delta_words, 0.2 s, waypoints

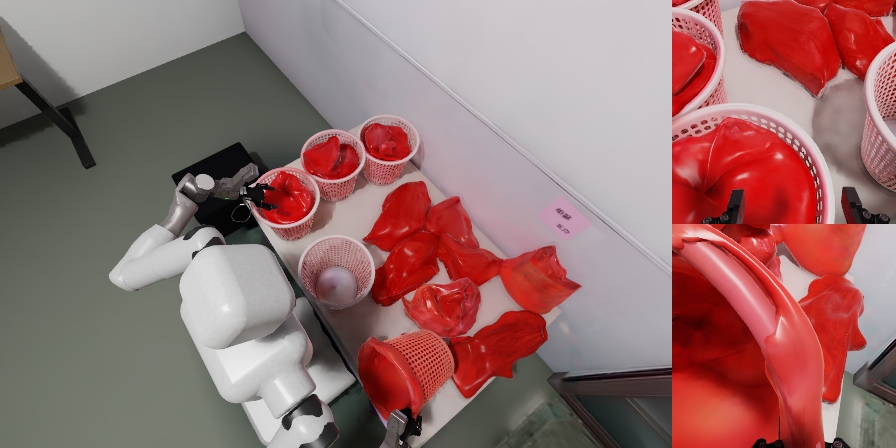R 265 1234 -55, 65 43 62, 76 -34 -56, 8. L -236 1051 643, 78 60 19, 22 3 -98, 70. Camera 1576, 0 89 45, 100 0 0

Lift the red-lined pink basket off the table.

R right 5 up 10 near 4 tipright 1 close 8
